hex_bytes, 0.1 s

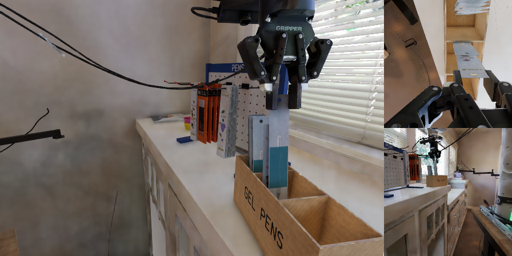R 136 47 311, 1 99 -17, 99 1 15, 33. Camera 272, 0 27 96, 100 0 0

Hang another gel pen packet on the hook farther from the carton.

802804809800800800C8C
